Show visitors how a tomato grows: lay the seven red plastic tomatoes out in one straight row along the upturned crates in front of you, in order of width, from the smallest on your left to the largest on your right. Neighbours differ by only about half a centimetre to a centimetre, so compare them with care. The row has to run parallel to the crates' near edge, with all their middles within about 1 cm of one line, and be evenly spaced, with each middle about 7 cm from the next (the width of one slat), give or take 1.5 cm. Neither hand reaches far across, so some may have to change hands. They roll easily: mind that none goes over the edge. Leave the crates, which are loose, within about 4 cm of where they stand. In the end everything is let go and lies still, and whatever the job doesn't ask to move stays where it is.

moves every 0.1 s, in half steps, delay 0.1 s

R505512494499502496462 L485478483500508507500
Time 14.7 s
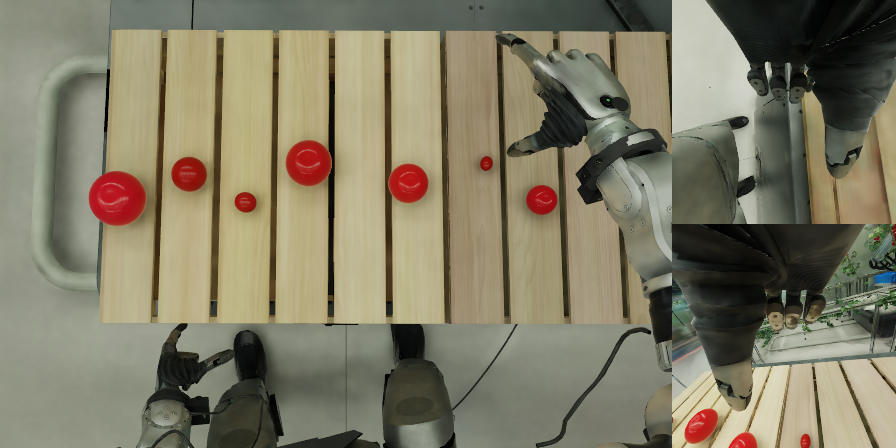C583 R545659299463593509518516403093e568622230 L454751236574548548434564538093e448674195

R512524486497502492462 L470458470502516516500
R514528482497502490487 L469444478506520518500
R515528484496502488500 L474436495509522518500
R517530483498502487500 L468432491509522518500
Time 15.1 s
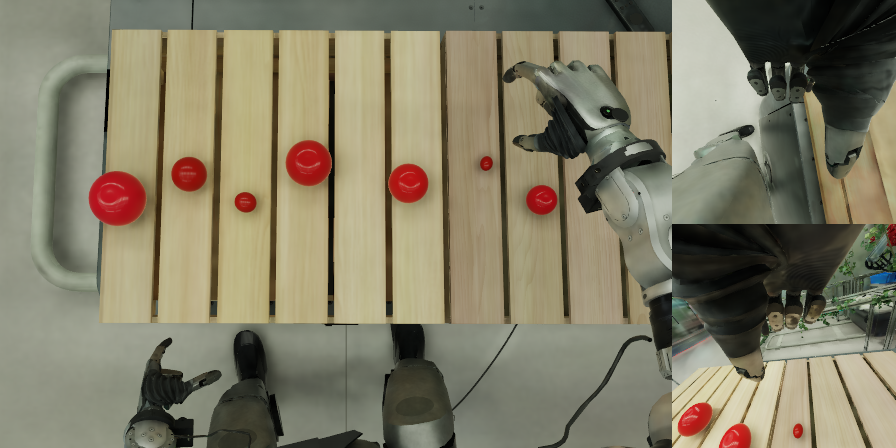C583 R546663297466594508517514402054e569622229 L449745229573554542432559543093e444671183

R515530484496502488500 L469438488507520520500
R516530481496502488500 L468434496507520520500
R516530481498502487500 L461428501507522522500
R516530481498502487500 L462430503505520521500
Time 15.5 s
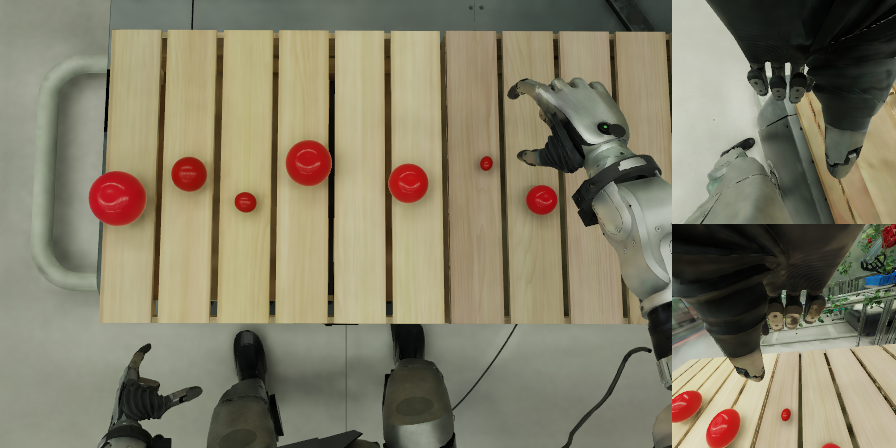C583 R549668295472596507516511402054e569622227 L443735226572561534432551553093e437664174

R517530483498502487500 L465428506507520520500
R519532481495502486500 L462424506507520520500
R517530483495502486500 L462428506507520520500
R516532481496502488500 L465424513508520521500
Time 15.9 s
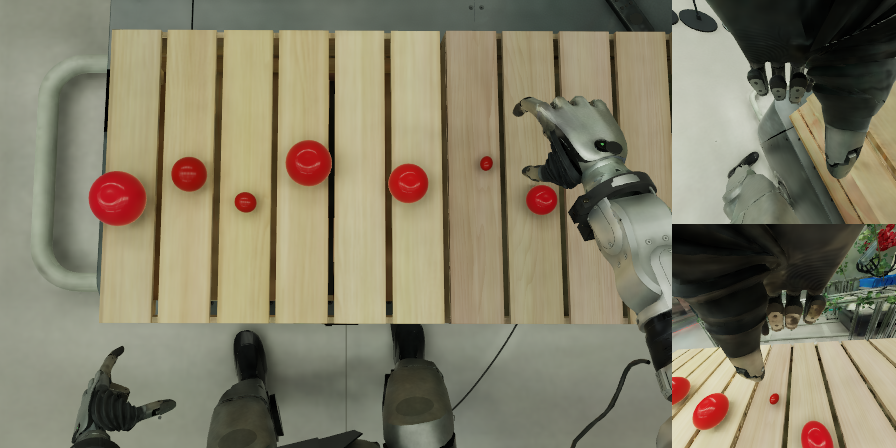C583 R552673292479598505515508401054e570623226 L437723224568568526434542562093e431655169

R517534480498502487500 L466420518508520524500
R517532480496502488500 L469422518507520522500
R515532479496502488500 L467420519508520521500
R515536479495502486500 L465418520508522524500
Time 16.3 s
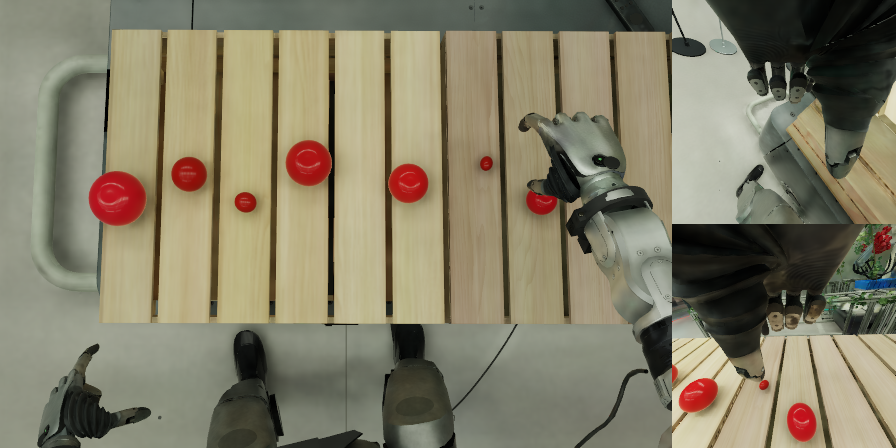C583 R554678289485599504514506401054e570623225 L432711225563575519438534570093e425646167

R515534479496502488500 L468420521509520523500
R516534478496502488500 L473420535509520523500
R516536478496502488500 L475422543509520523500
R513534481495502489500 L477428547509520523500
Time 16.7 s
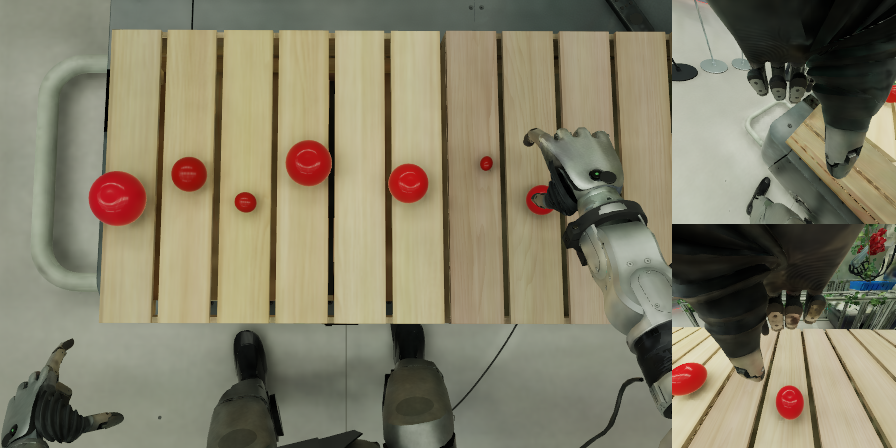C583 R557683286491600503512504401054e570624224 L428699227556582513443526578093e422637167

R509524486496500491500 L482450533507512517500
R509520486497500492500 L484456529508510514500
R508520484497500492500 L485460526505510514500
R507520485495500494500 L486460525505512514500
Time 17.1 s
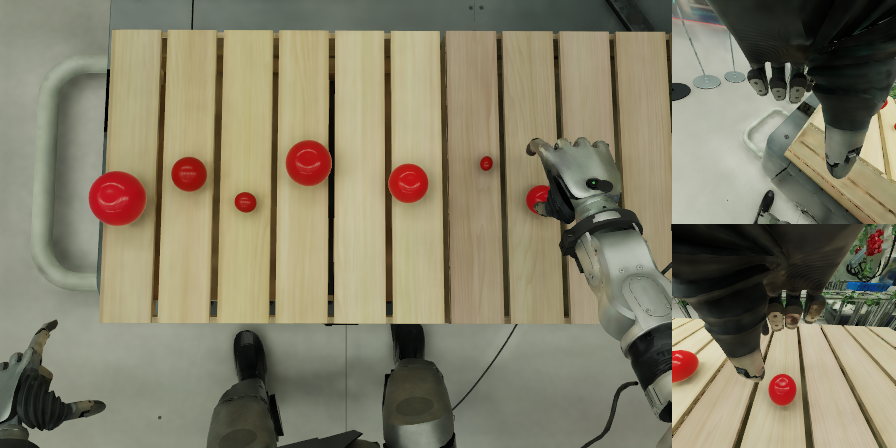C583 R558686284496600501511502401054e570625224 L426692231551586511448520583093e419634168

R506518488496500495500 L488464524505510514500
R506516488 L488468521505508511500
R506514488498500494500 L489472518505506511500
R507512490498500494500 L489476515504506509500
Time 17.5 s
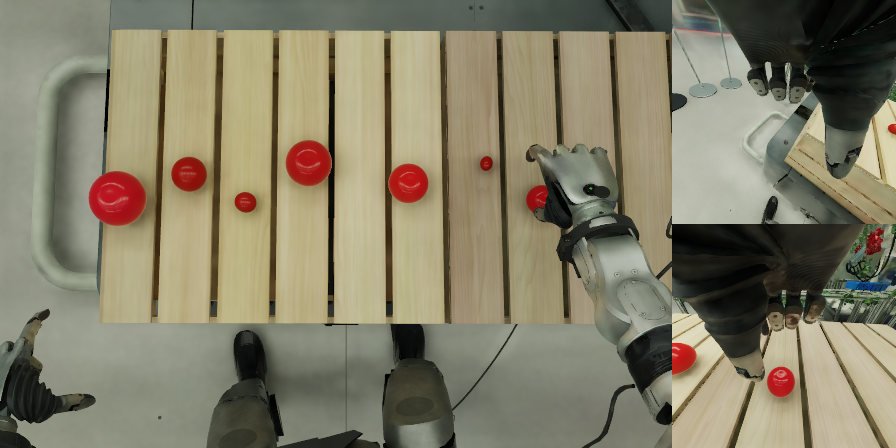C583 R559688283497600501510501401054e570626224 L425687234547588509451518585093e418632169

R506512491 L492478516504506509500
R501512492 L491478514504506509500
R503514490496498495500 L491478514504506509500
R505512489 L491480514506506508500
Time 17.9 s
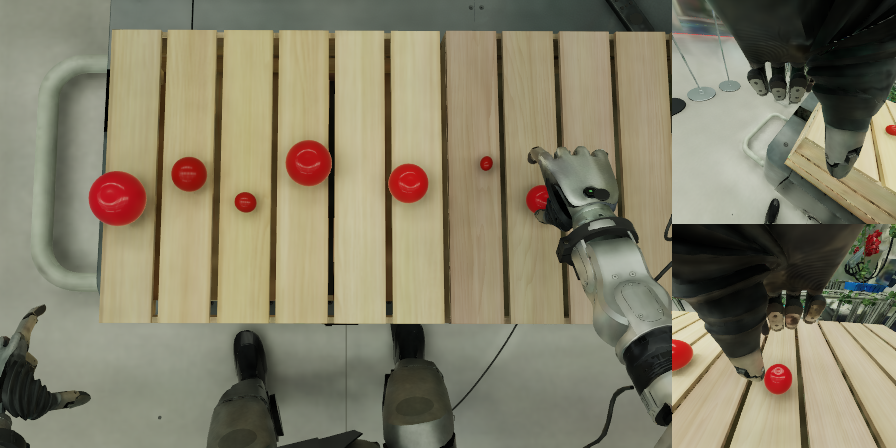C583 R559689283499600501510501401054e570627223 L424685235546588508452517586093e418631170

R506510491 L492482513506504508500
R502508493 L493486510505504506500
R502508493 L494488509505502506500
R502508493 L493490510505502506500
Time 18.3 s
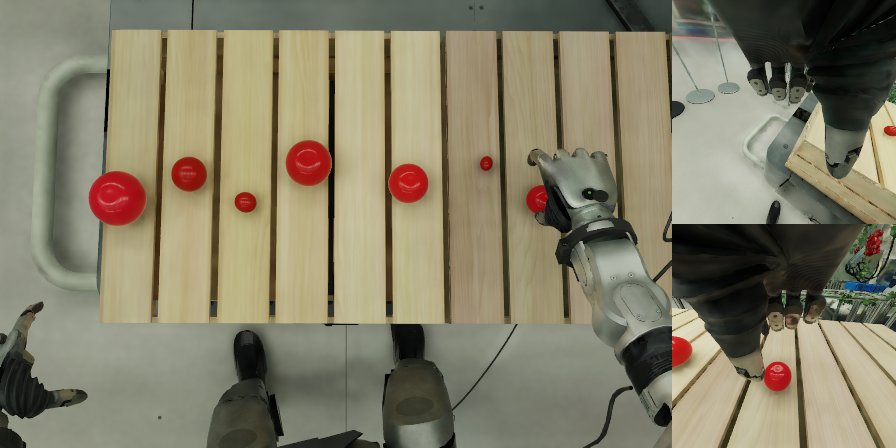C583 R560690282500600500510500401054e570627223 L424684236545589508453516587093e418631170

R502506493 L493490510505502506500
R504504495 L493492508504502505500
R502504496 L495494504
L497496502
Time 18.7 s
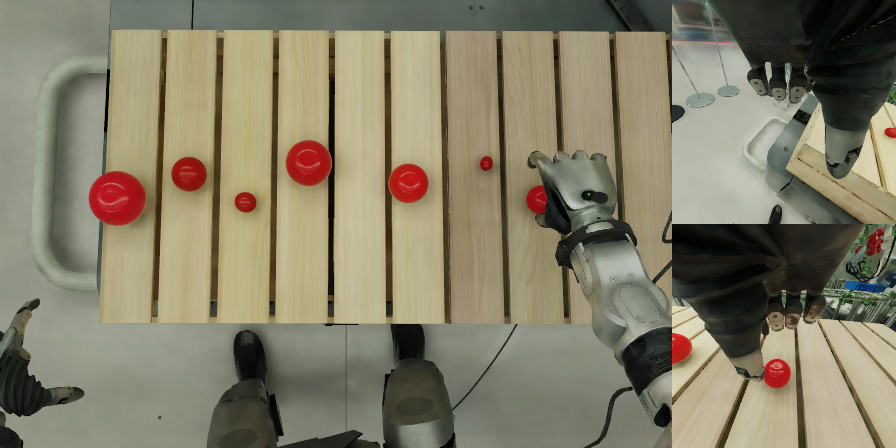C583 R560690282500600500511499401054e570627223 L423683237543590509454514588093e418631170

hold
hold
hold
R506518498
R512530499
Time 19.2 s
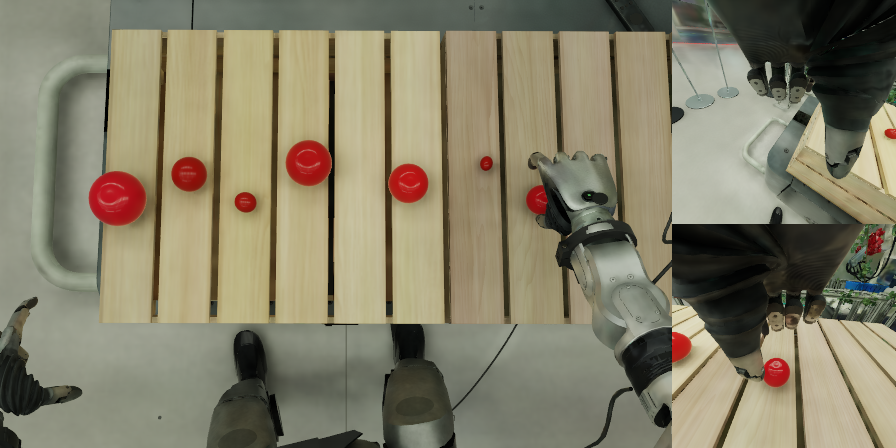C583 R560691281501600499511499401054e570627223 L423683237543590509454513588093e418631170

R516534501
R515526504502502499500
R511522502
R510516503
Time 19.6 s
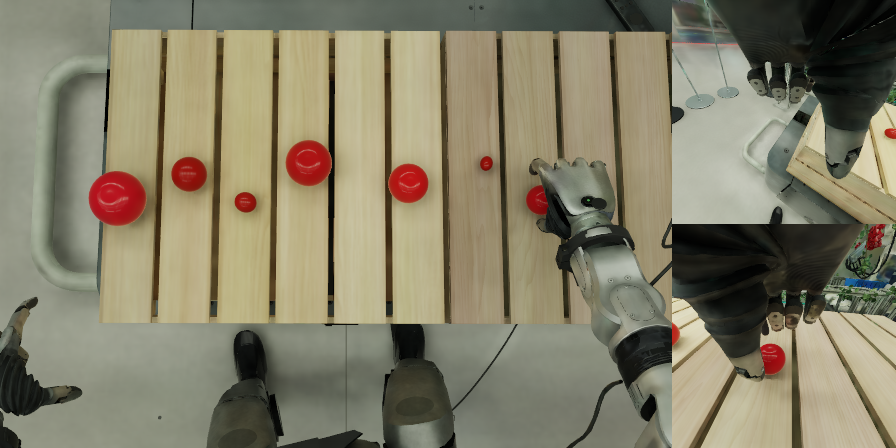C583 R562697281501600499510499400054e569632224 L423683237543590509454513588093e418631170

R507514502
R507512502
R505512504
R505512504
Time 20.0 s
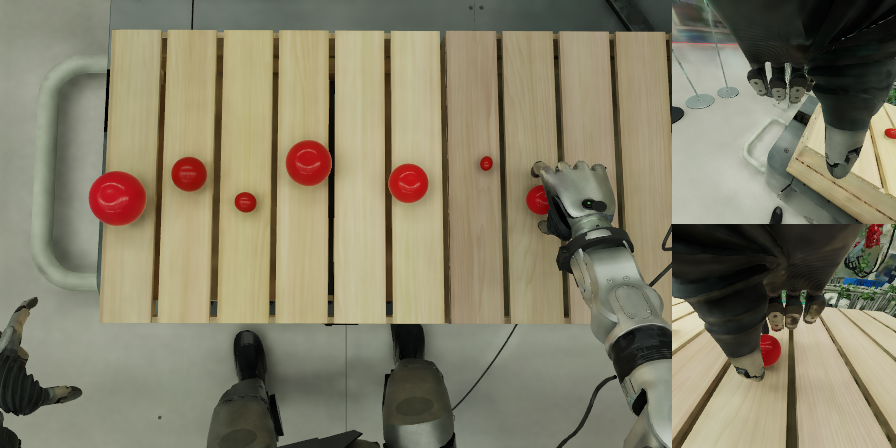C583 R564700281501600499509499400054e568634224 L423683237543590509454513588093e418631170

R502508503
hold
hold
hold
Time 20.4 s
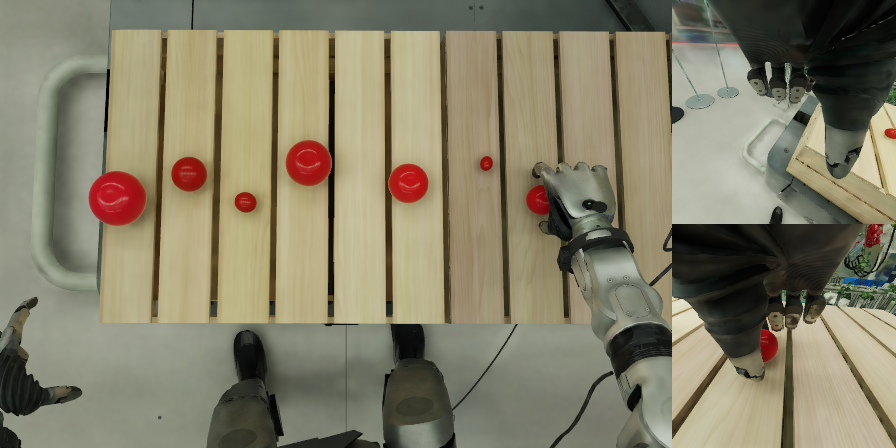C583 R564701281501600499509499400054e568635225 L423683237543590509454513588093e418631170

hold
hold
hold
hold
R500500500498500501460
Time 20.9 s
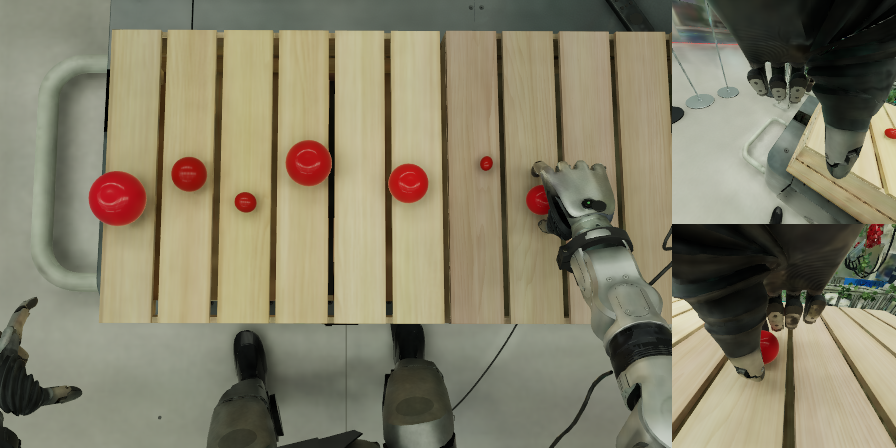C583 R564701281501600499510499400054e567635225 L423683237543590509454513588093e418631170

R500500500498500501460
R502500499500500500471
R502502499500500500472
R502500499500500500472
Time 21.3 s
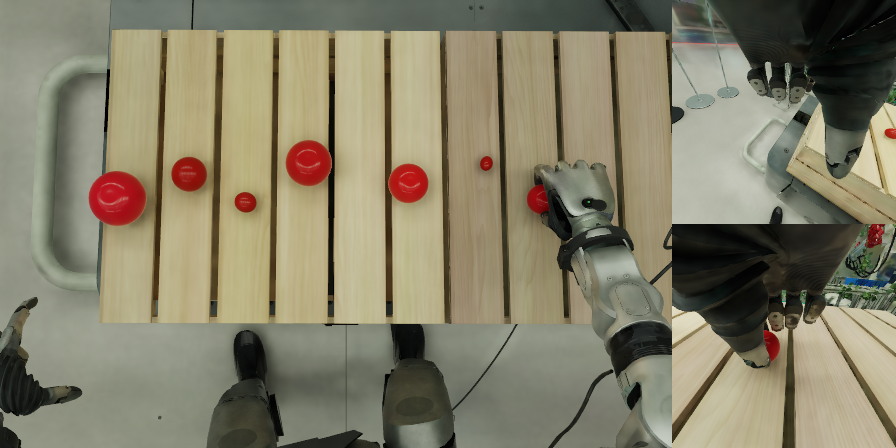C583 R564701281501600499510499401032e567635225 L423683237543590509454513588093e418631170

R502500499
hold
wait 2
R499486498
R497472500
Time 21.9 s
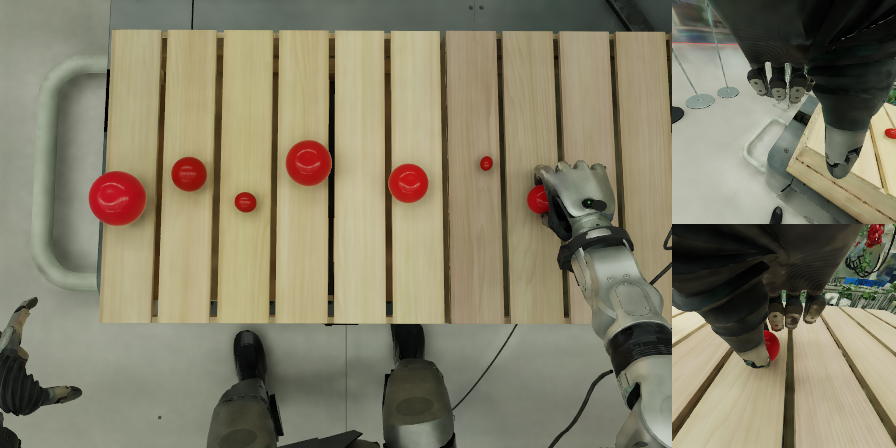C583 R564701281501600499510499401032e568635225 L423683237543590509454513588093e418631170

R480470497500498503490
R463474497501494504490
R440480489501488502490
R425484486501486502490
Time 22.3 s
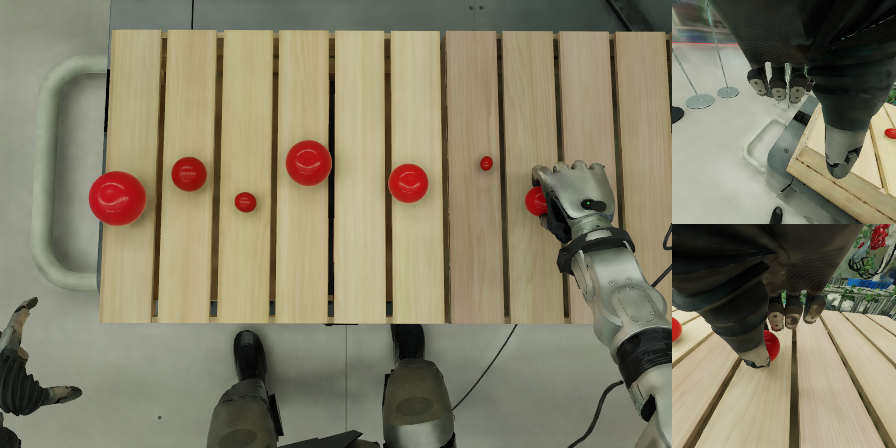C583 R561697280501600499513498401032e569631224 L423683237543590509454513588093e418631170

R417486484501484502490
R443490490502488499490
R445492486500486497490
R435496483500484497490
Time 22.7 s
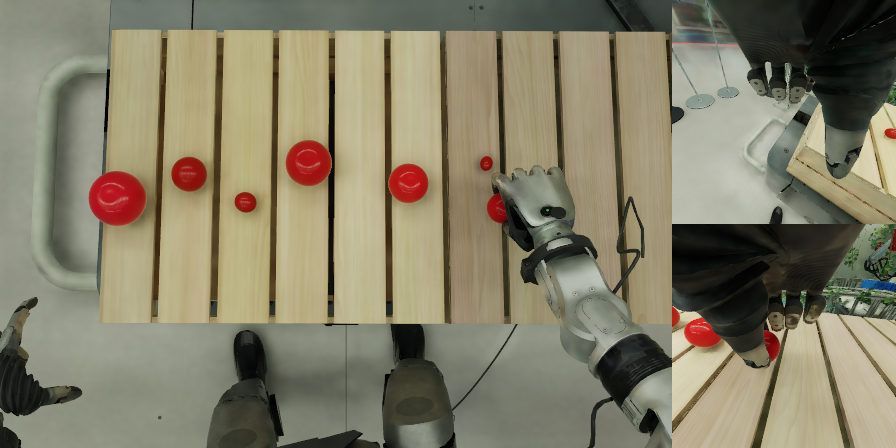C583 R549695277500600499520499402032e570630223 L423683237543590509454513588093e418631170

R420494479502480499490
R442494488503486500490
R439496488501486502490
R428498486500484500490
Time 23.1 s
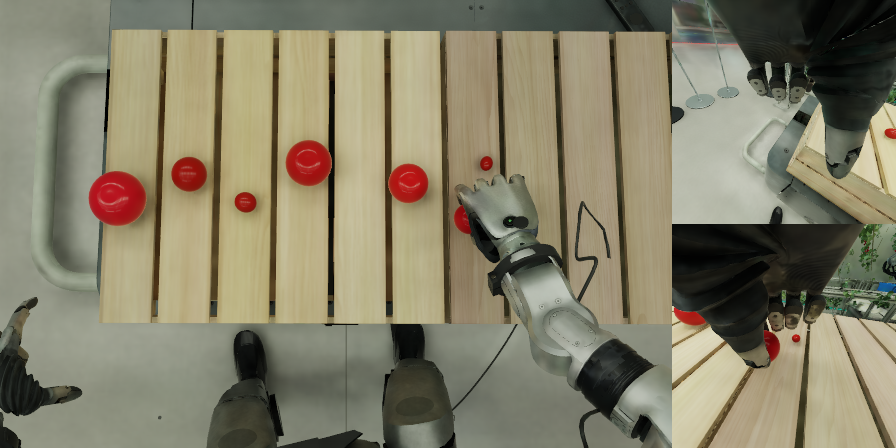C583 R540694274501600499529498404032e569631223 L423683237543590509454513588093e418631170

R413496482501480502490
R441496487502486499490
R442496485502486499490
R429496485503484500490
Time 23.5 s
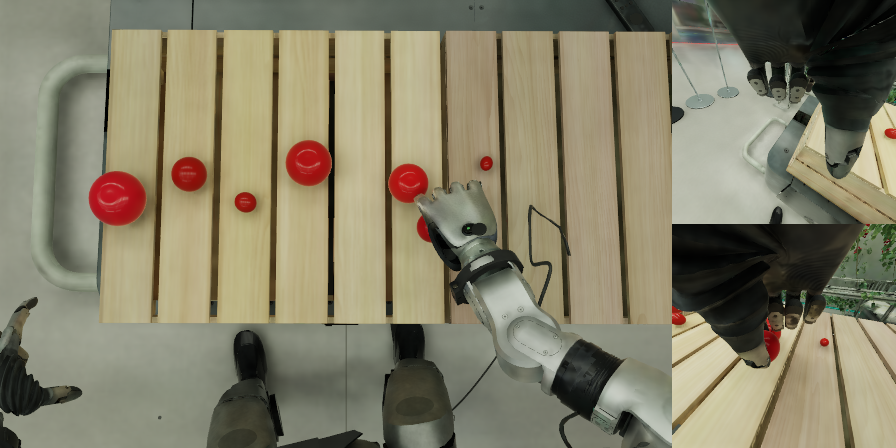C583 R529694271501600498537498407032e567635226 L423683237543590509454513588093e418631170

R411496481503480500490
R439496485503486500490
R442498485503486500490
R431498481501484502490
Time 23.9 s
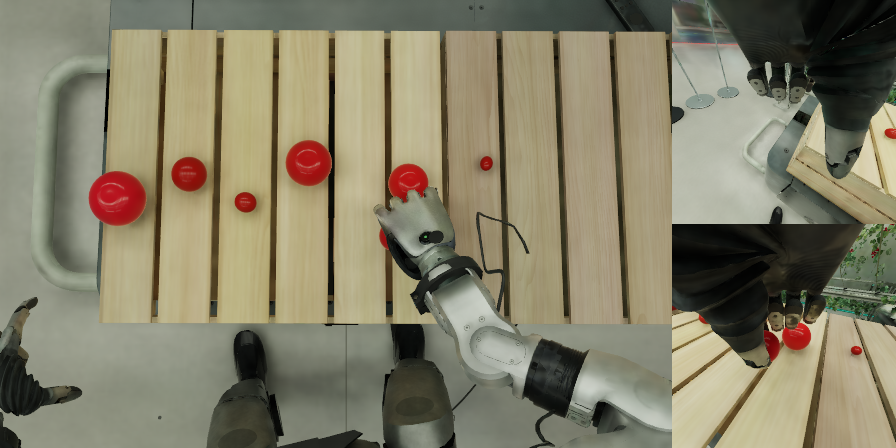C583 R518694269502600498544498410032e564639228 L423683237543590509454513588093e418631170

R410496479501478502490
R439496485503484500490
R441500484503486500490
R437502482503486500490
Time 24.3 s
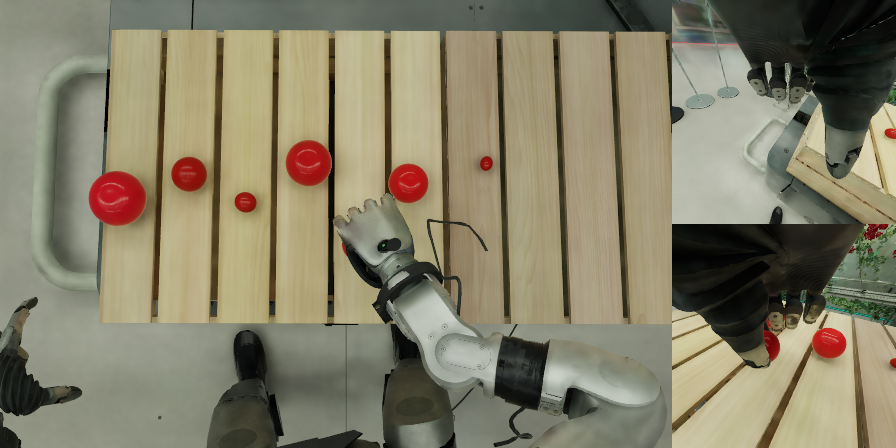C583 R507695266502600498552497415032e559644232 L423683237543590509454513588093e418631170

R428500483504482502490
R443500487503486500490
R463498490503490500490
R467502492501492502490
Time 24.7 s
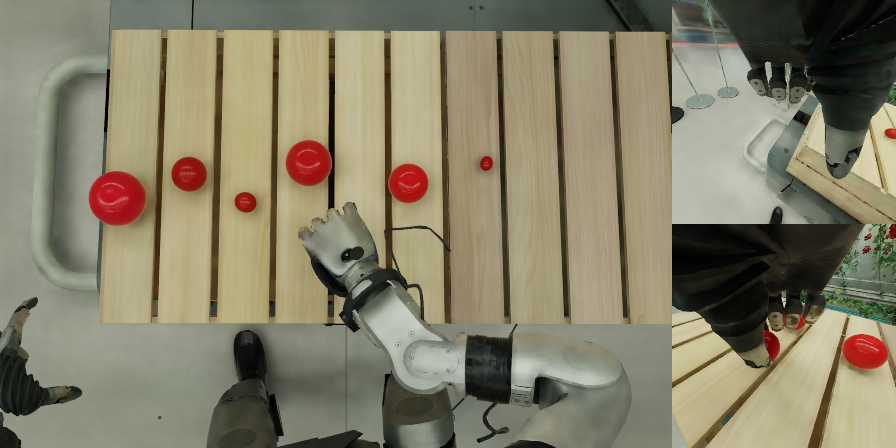C583 R497696263502600498559498419032e554648235 L423683237543590509454513588093e418631170

R468504494501492502490
R466502495502492503490
R476504495504494502490
R482506496504494502490
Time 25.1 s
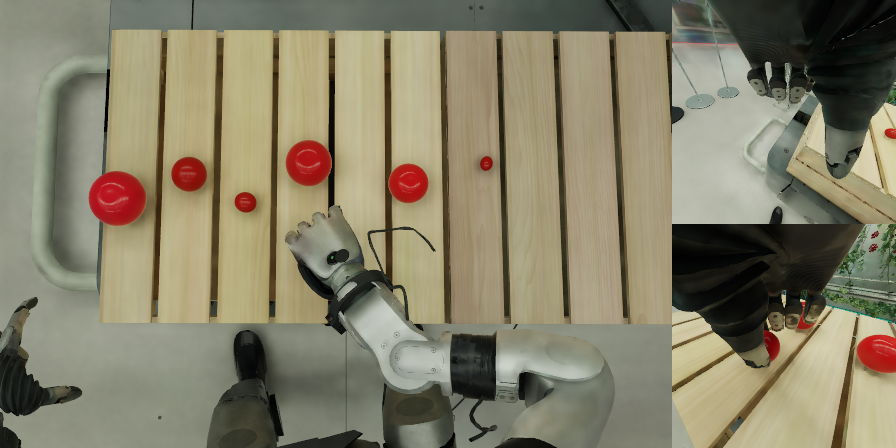C583 R494698262503600498561497421032e551649236 L423683237543590509454513588093e418631170

R483502497502496503490
R485504496502496503490
R484506495501496504490
R486510495501496504490
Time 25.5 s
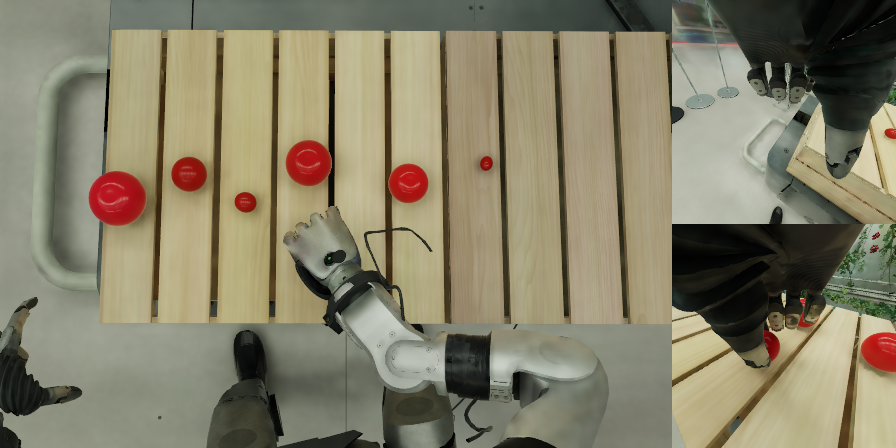C583 R494700263503600499561497421032e550650235 L423683237543590509454513588093e418631170

R486508495501496504490
R485502493
R485496493
R486496491
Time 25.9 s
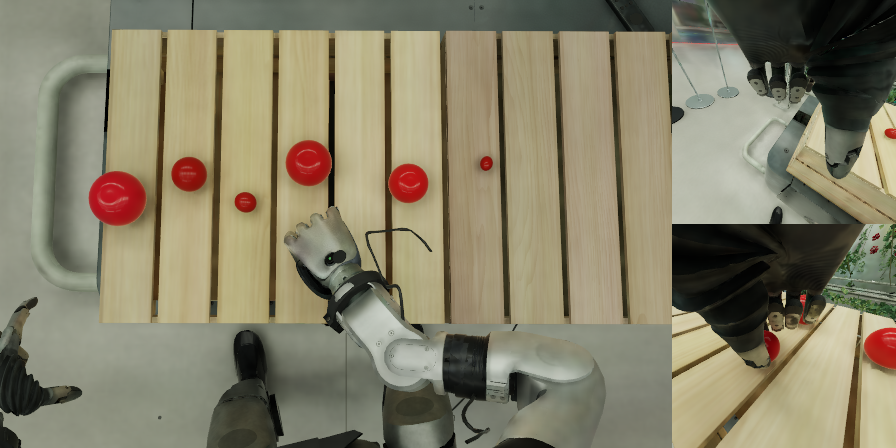C583 R494701263503600500561498421032e549651235 L423683237543590509454513588093e418631170

R487496492
R487496492
R488496494
R492496496
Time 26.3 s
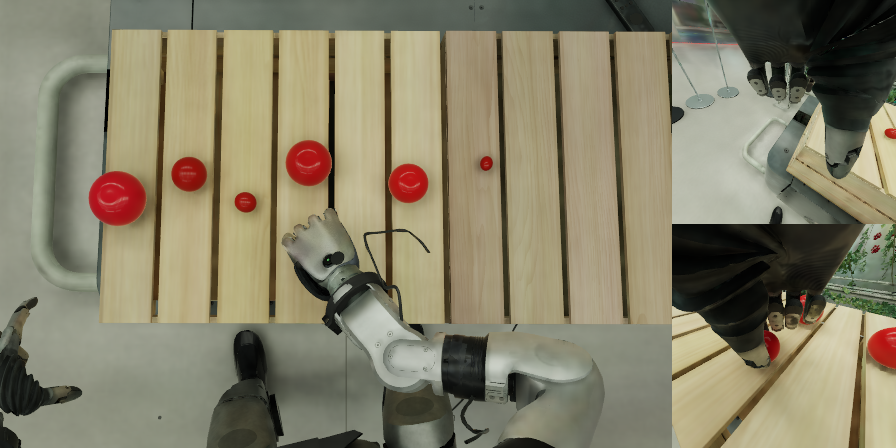C583 R493701262502600499562498421032e549651235 L423683237543590509454513588093e418631170

R494496499
R497498500
hold
hold
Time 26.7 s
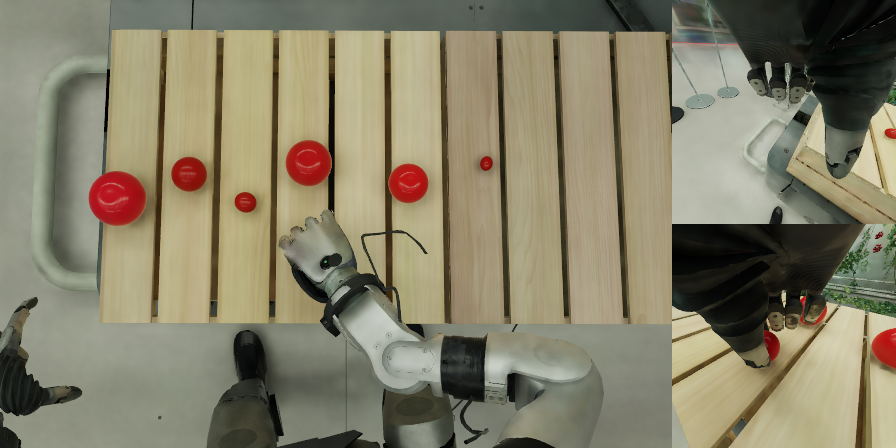C583 R492701262501600499562498422032e549651235 L423683237543590509454513588093e418631170

hold
hold
R500498500500500500540
R500498500500500500540
R500472503500500500536
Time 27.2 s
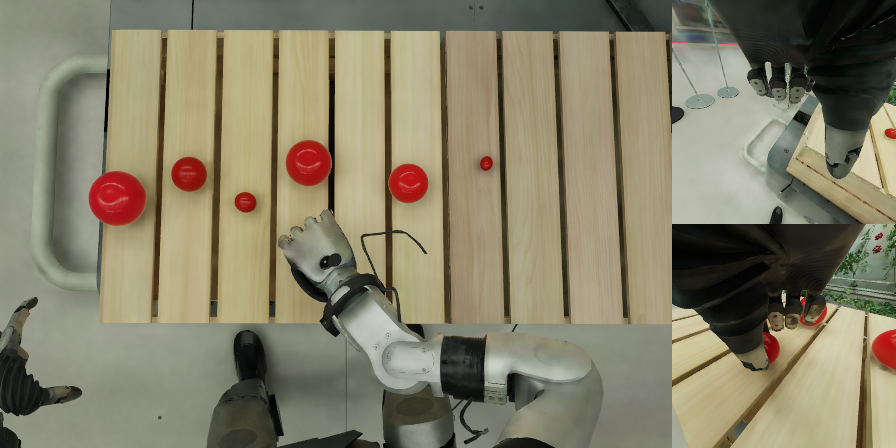C583 R492701262501600499562499422049e549651235 L423683237543590509454513588093e418631170

R502448509500500500512
R499440518501500502505
R497450527
R499464543
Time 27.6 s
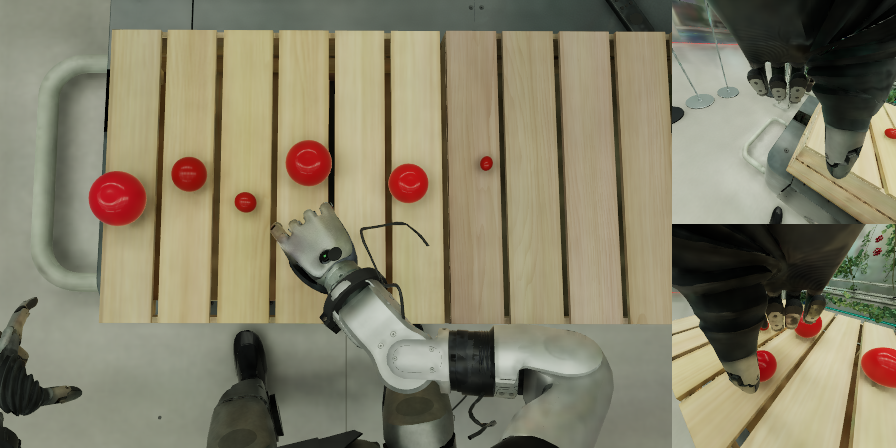C583 R492693264501600500563499422072e550648237 L423683237543590509454513588093e418631170

R500472554
R502484570
R503492575
R505496571
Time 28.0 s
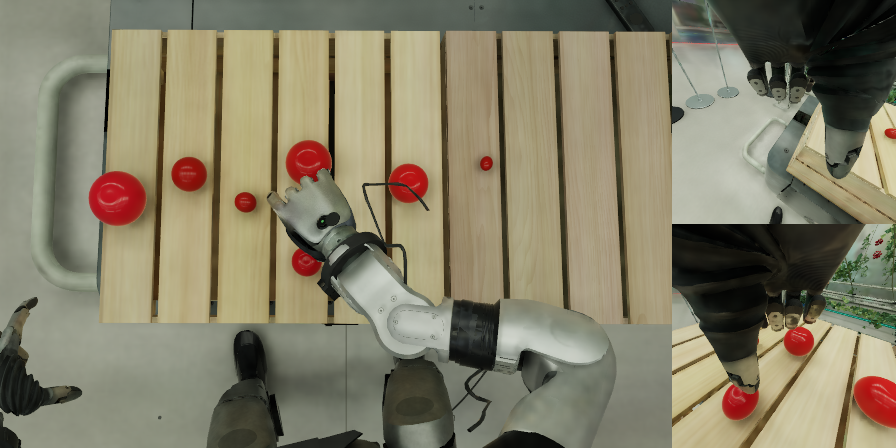C583 R492689273502600500563499423072e550645241 L423683237543590509454513588093e418631170

R503496545
R500496537
R498494538
R498494541
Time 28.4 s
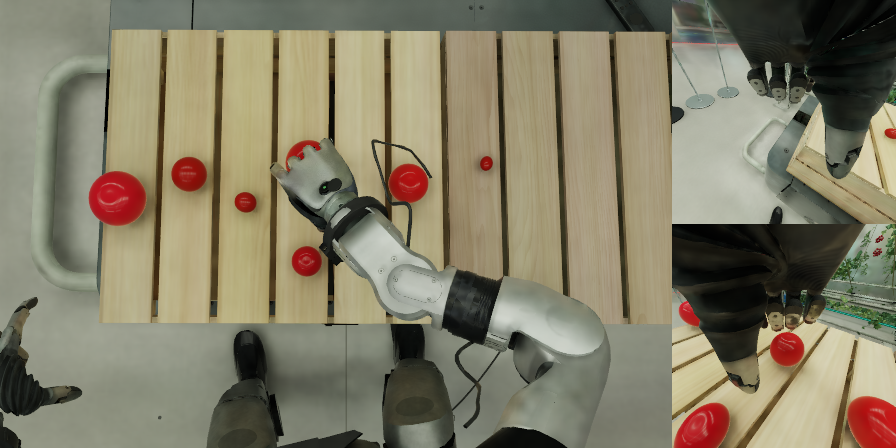C583 R492689281502600499563498423072e548643244 L423683237543590509454513588093e418631170

R502494536
R500494530
R500492527
R500492527501504502500
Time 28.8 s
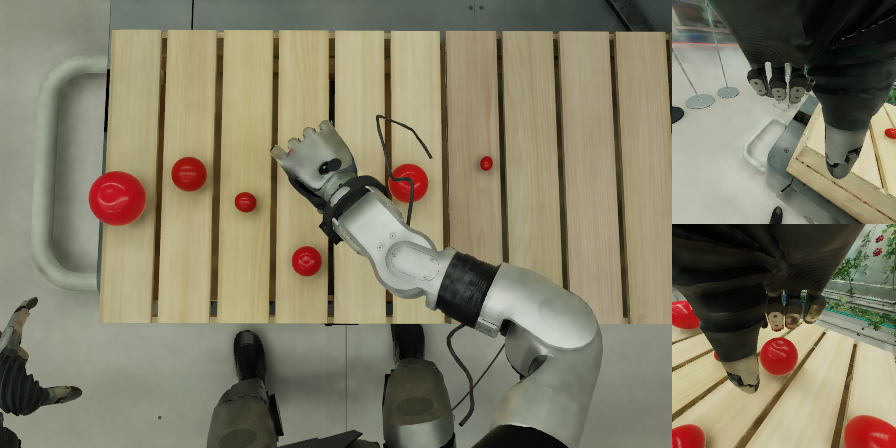C583 R492690285502600499563498422072e546642246 L423683237543590509454513588093e418631170

R499492526
R497492527
R499490523
R500490517
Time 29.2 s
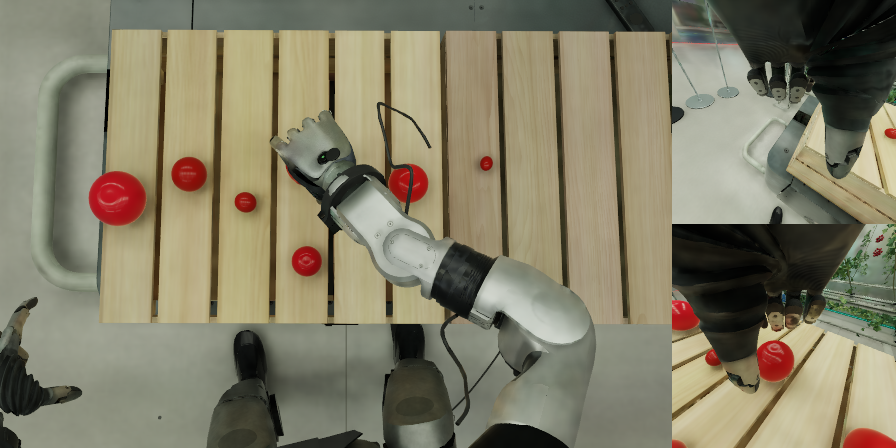C583 R492690288503600499563498422072e544642247 L423683237543590509454513588093e418631170

R498490511
R498490511
R498488511
R498488511
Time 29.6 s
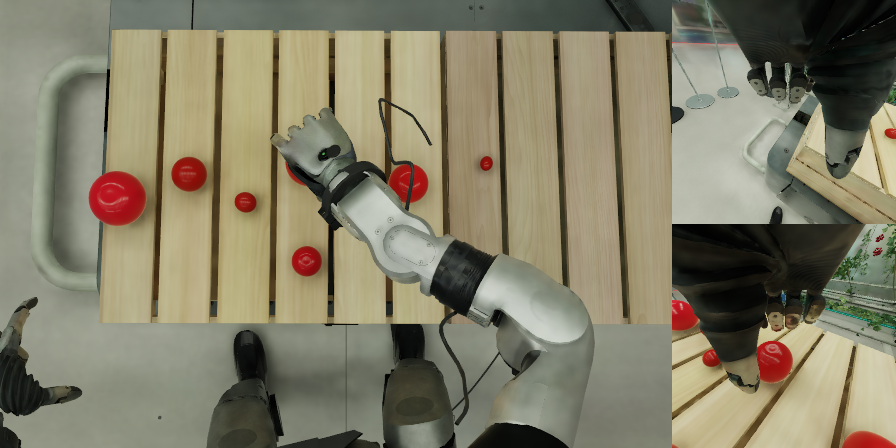C583 R492690289503600499563498422072e544641247 L423683237543590509454513588093e418631170

R498492507
R501496504
R502498503
hold
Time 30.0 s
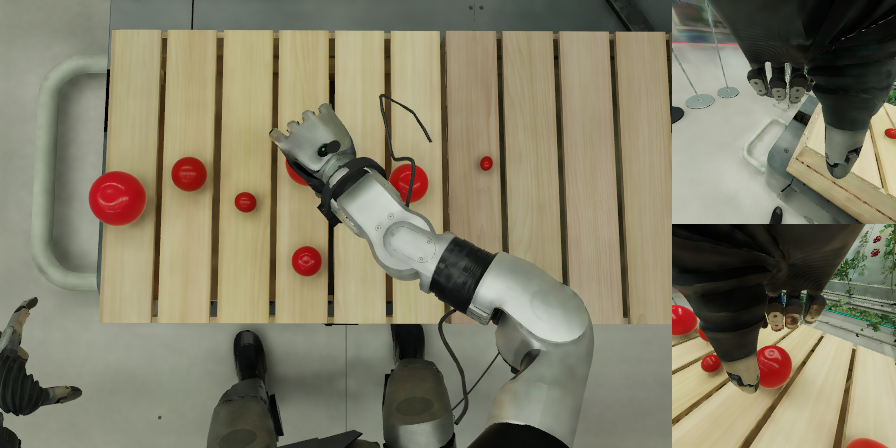C583 R492689290502600499562499422072e544641247 L423683237543590509454513588093e418631170

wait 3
R504514505
R505524506
R505530506
R504530502
R506528501
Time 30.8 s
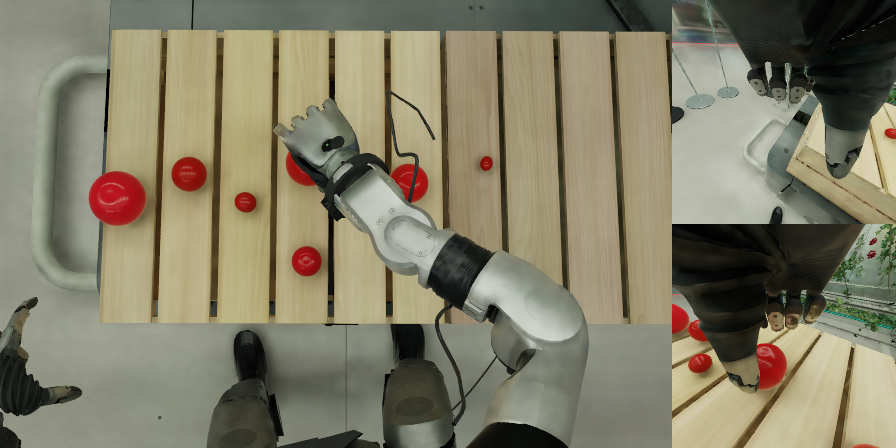C583 R493692292501600501561500421072e543642248 L423683237543590509454513588093e418631170

R504524499
R503524498
R503524498
R503524498
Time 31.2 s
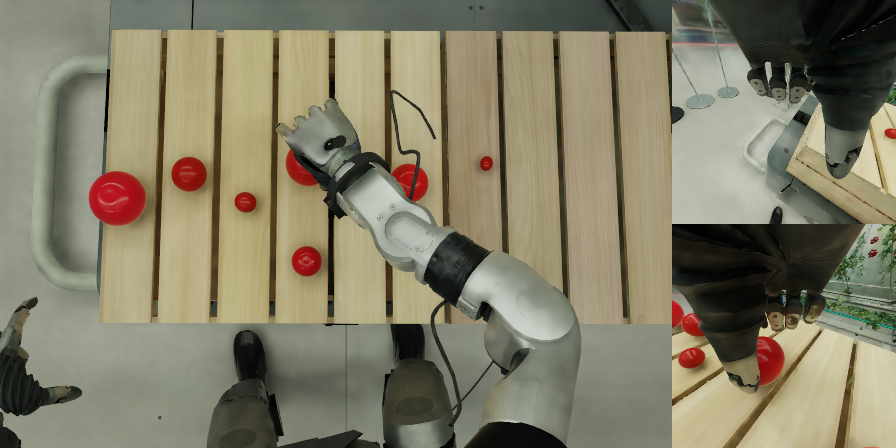C583 R493695293501600501562500421072e542643247 L423683237543590509454513588093e418631170

R502518496
R501512494
R500508493
R500508493
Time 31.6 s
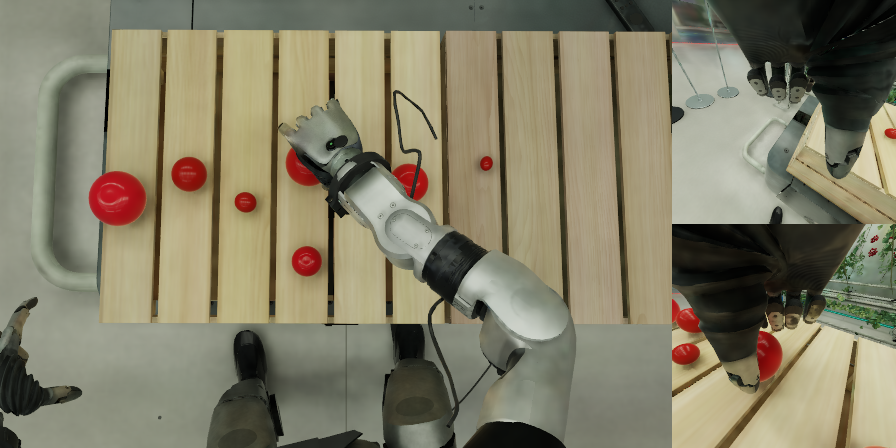C583 R494696293501600500562500421072e541643247 L423683237543590509454513588093e418631170

R501506494
R500504497
hold
hold
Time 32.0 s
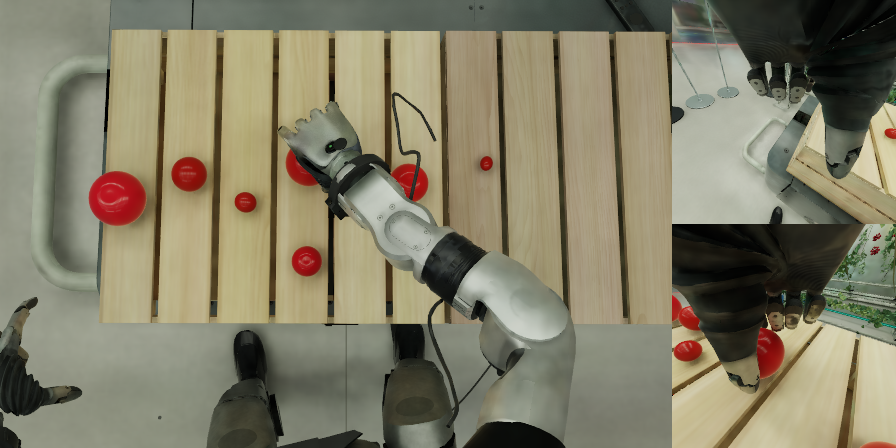C583 R494697293501600500562499421072e541643247 L423683237543590509454513588093e418631170

hold
hold
R499500498498500501460
R500500500500500500460
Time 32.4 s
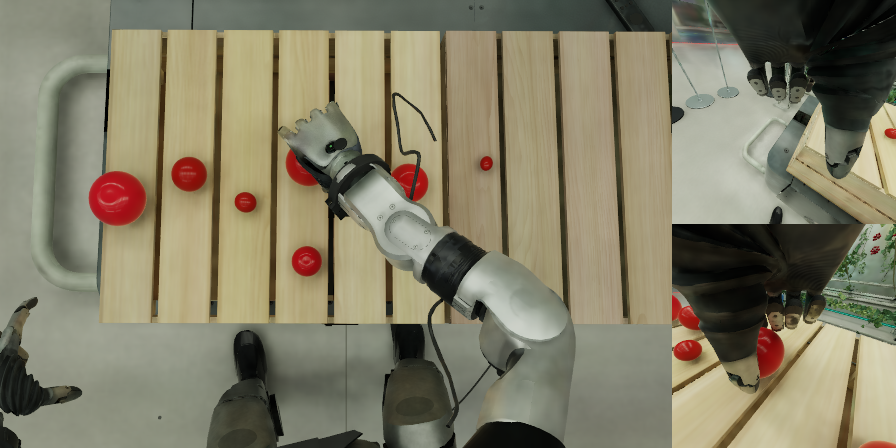C583 R494697293501600500562499422062e541644247 L423683237543590509454513588093e418631170

R500500500500500500460
R500500500500502500460
R500500500500502500460
R500500500500500500460
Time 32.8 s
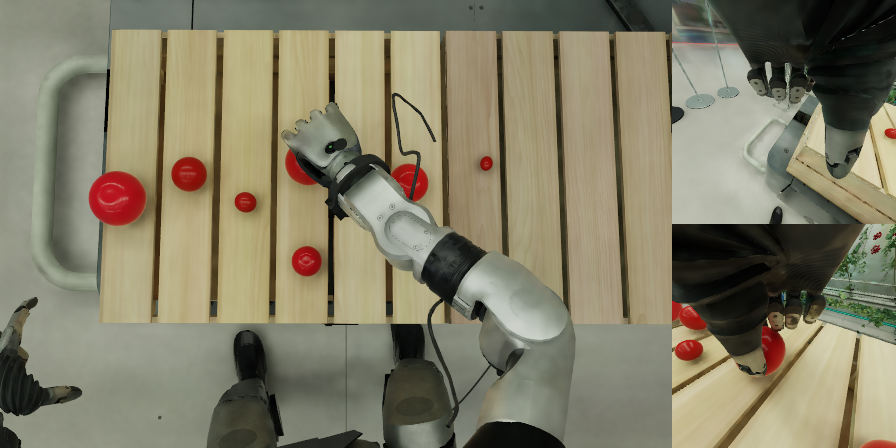C583 R494697293501600499562499421049e541644247 L423683237543590509454513588093e418631170

hold
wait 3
R504476499
R509454496500502500490
R525442484501508502490
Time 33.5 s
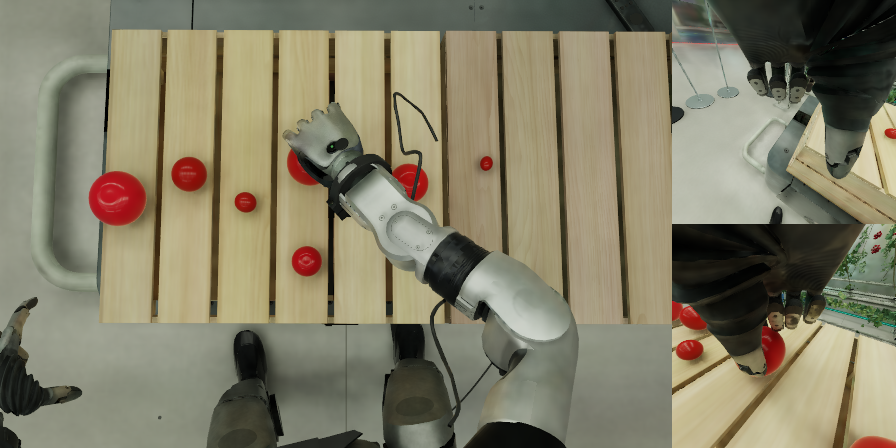C583 R495695292502600499562498422049e543643247 L423683237543590509454513588093e418631170

R540446470500512503490
R554460463500514503490
R555468460501514504490
R558474460502514503490
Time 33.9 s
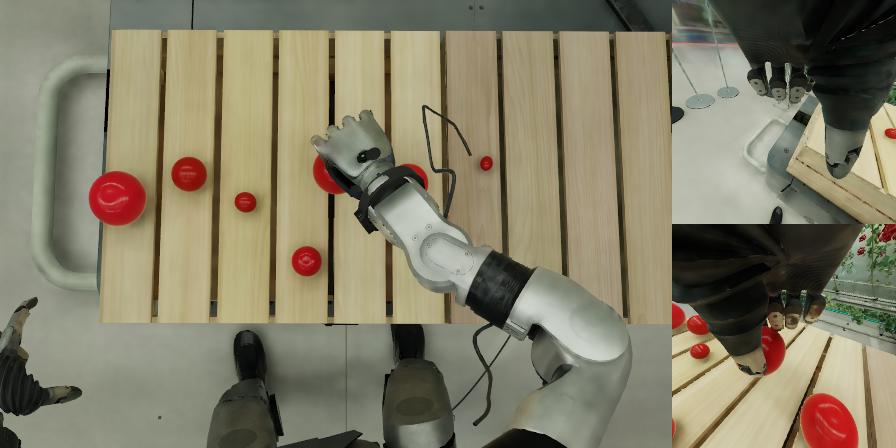C583 R504688287503600498556497417049e552639243 L423683237543590509454513588093e418631170

R535478477502510503490
R535482477502510503490
R549488472502512503490
R569492462504516502490
